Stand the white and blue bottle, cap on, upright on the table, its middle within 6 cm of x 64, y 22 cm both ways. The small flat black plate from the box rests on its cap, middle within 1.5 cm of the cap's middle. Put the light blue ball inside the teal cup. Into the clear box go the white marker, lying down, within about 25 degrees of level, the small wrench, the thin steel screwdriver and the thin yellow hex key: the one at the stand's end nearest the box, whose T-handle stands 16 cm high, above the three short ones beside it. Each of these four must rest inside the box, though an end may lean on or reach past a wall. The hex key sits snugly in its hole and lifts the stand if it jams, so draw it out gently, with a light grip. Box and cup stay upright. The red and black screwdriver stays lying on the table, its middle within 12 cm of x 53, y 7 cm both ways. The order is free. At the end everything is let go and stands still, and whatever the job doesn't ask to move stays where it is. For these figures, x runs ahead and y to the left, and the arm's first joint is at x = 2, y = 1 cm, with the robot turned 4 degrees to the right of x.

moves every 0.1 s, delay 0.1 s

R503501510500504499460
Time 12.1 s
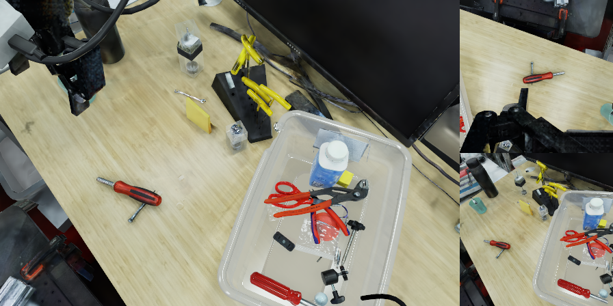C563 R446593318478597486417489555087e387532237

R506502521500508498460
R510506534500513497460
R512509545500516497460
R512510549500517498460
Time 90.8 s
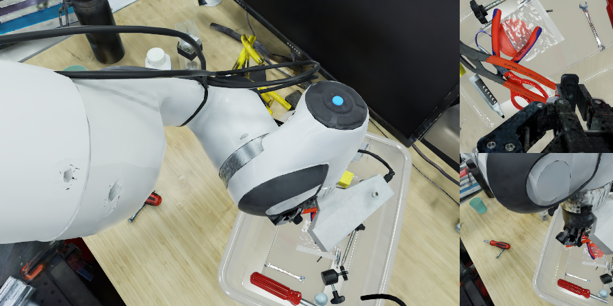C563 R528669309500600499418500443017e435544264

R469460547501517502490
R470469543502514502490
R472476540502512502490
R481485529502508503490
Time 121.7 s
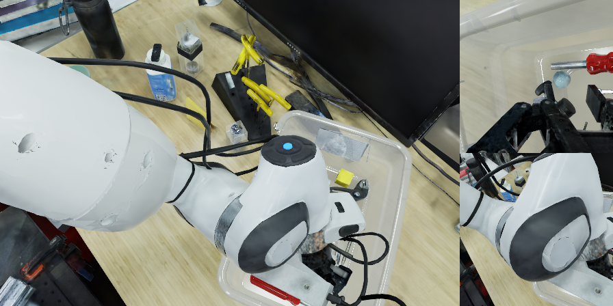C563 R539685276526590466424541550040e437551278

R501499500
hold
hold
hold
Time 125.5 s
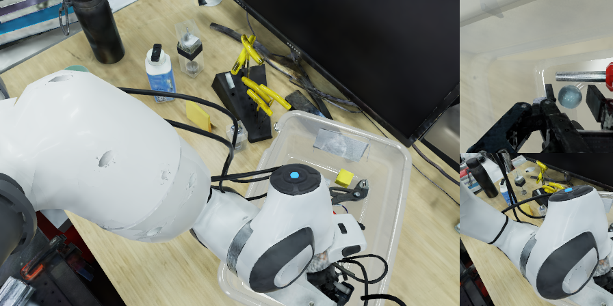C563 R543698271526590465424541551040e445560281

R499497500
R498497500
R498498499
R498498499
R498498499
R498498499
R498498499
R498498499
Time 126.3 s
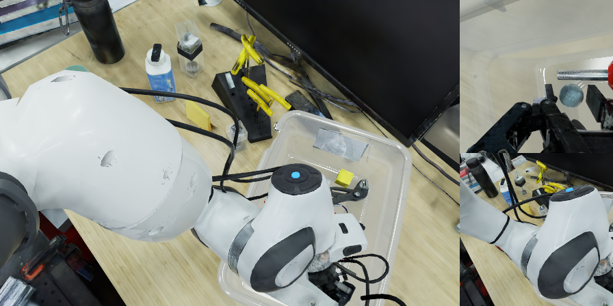C563 R544698272526590465424541550040e445560282

R498498500
R498498500
R498498500
R497498500
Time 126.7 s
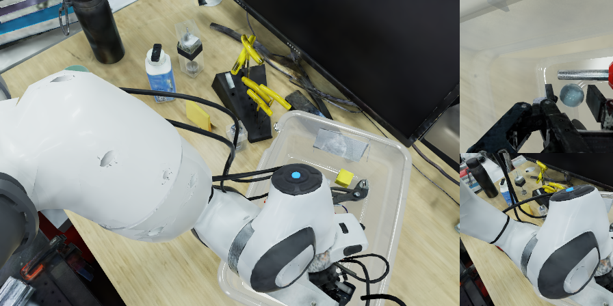C563 R544697272526590465424541550040e445560281

R497499499
R497500499
hold
hold
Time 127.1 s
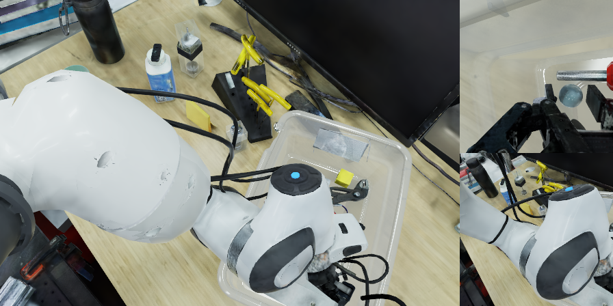C563 R543697271526590466424541550040e445559281

hold
hold
hold
R501500501500500500460
R501500501500500500460
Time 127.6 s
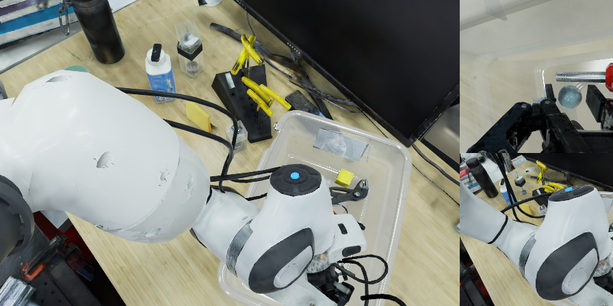C563 R543697271526590466424541550036e445559281

R501500501500500500463
R501500501500500500473
R501500501500500500475
R501500501500500500475
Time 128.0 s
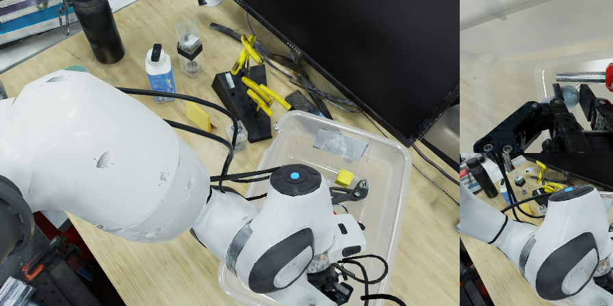C563 R543697272526590466424541550024e445559281

R501500501500500500475
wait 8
R497492502
R495484505
R491475509
R487469511
R479459516500502500490
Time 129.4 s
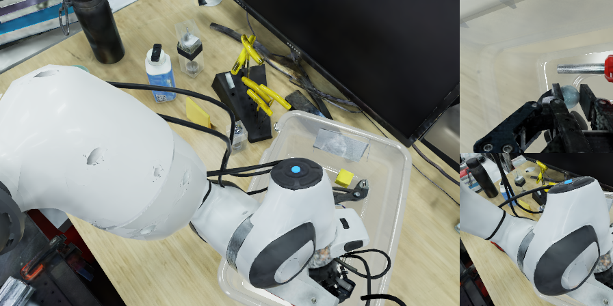C563 R543693274526590466424541551024e443557280

R472451520501504500490
R463444524501506500490
R457441528502508500490
R451443530503509500490
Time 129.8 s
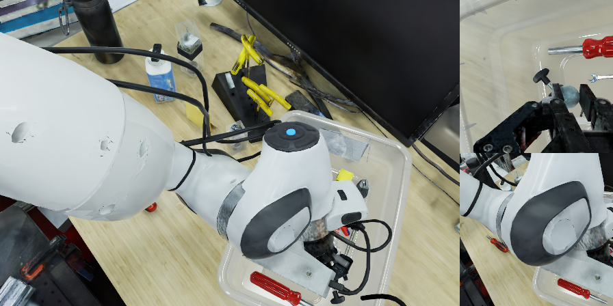C563 R539680282525591467424540552024e435550277

R448447531503509500490
R450457527502510499490
R453467524502510499490
R457474521502510499490
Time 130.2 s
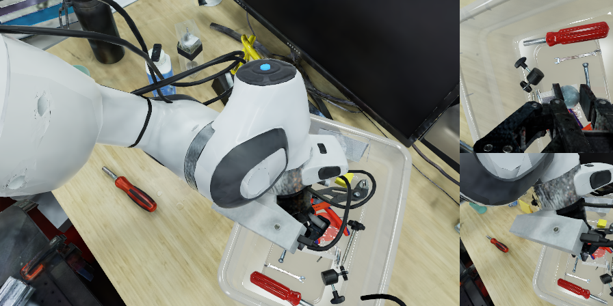C563 R526664294522593469428537558024e424541271

R470484512501508498490
R471487512502511498490
R469488515503515499490
R463487520504518499490
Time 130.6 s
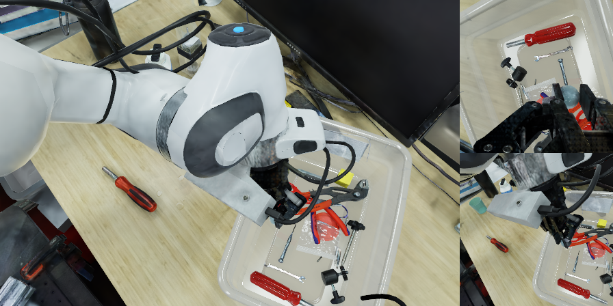C563 R517658301519593470432535564024e418538267

R470490516504514499490
R469491518504514499490
R466493518505516499490
R461493522505518500490
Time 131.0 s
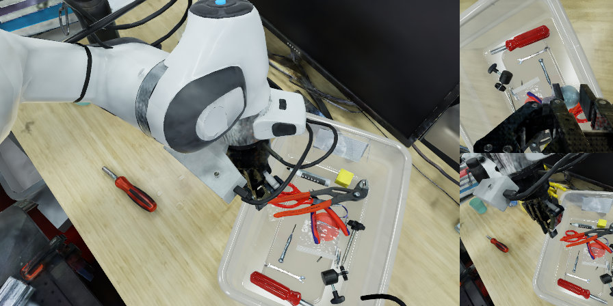C563 R509655309516595473440531573024e415536265

R468495516504515500490
R467497517504515500490
R466498518504516499490
R461499521504518499490
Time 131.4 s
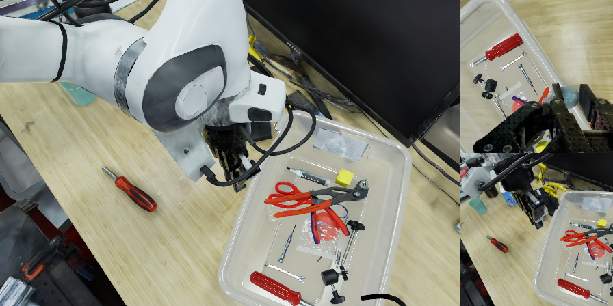C563 R501653316512596476449527582024e413535263

R468500515503514499490
R467501516503514500490
R465502517504515500490
R461503521504517500490
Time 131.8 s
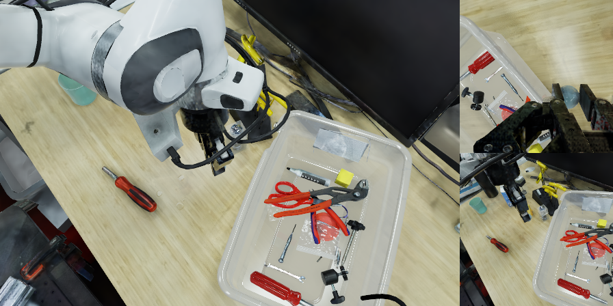C563 R492652324509597480459522588024e411535262

R469503515503514500490
R468504516503514499490
R466505517503515500490
R462506521504517500490
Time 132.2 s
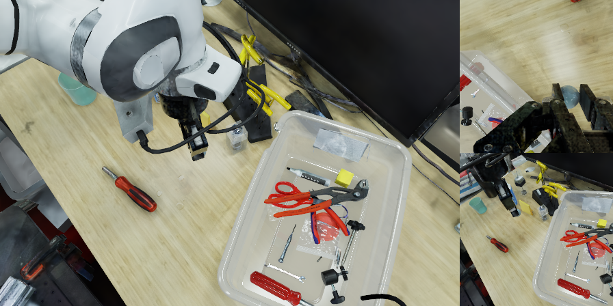C563 R482652332506598483468518593024e409534262

R470505516503514499490
R470506517503514499490
R469507519504515499490
R465509523505516499490
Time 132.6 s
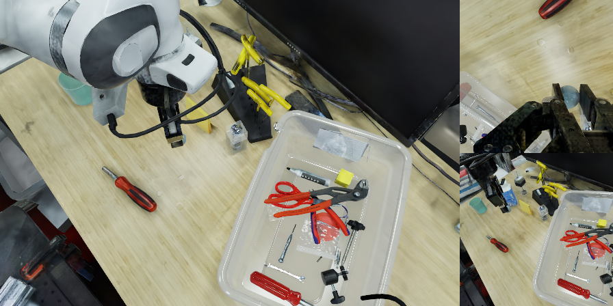C563 R473653339503599486478515597024e408534262

R473508518504513498490
R471509519504514498490
R470510521505515499490
R465511524506516499490
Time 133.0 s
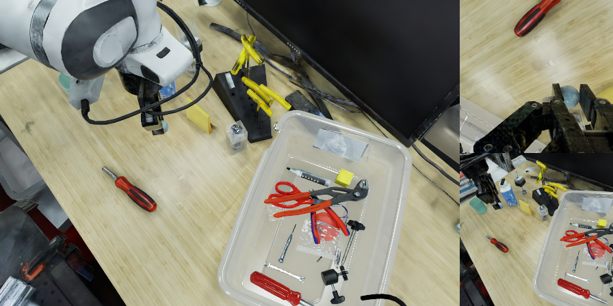C563 R464654346502599489488511599024e406534263

R474510518504513499490
R473511519504513499490
R472512521504515499490
R467514525505516499490
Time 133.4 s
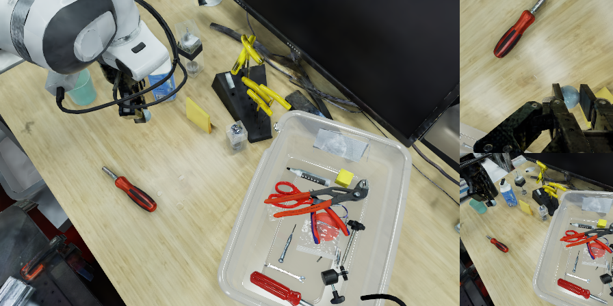C563 R455655353501600494498506600024e405534264

R474513520503513499490
R474515521502510499490
R473517524501509499490
R469519528501508499490
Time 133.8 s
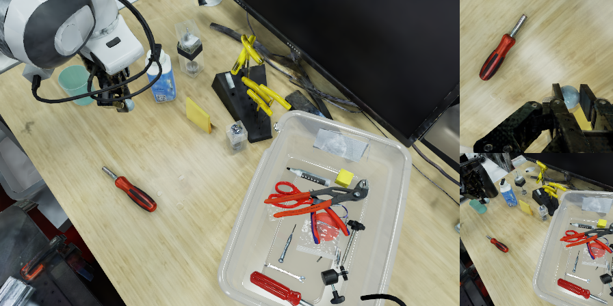C563 R445656361500600498507502600024e404534266

R477517524500507499490
R476518526500506499490
R476518529500507499490
R471519533500507499490
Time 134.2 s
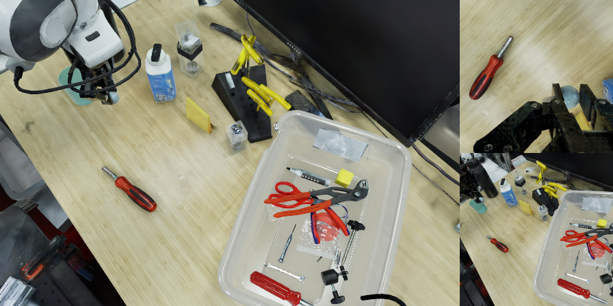C563 R437658366500600499508501600024e403535269

R478517527500507499490
R477518529500506499490
R476519530500507499490
R471521534500507499490
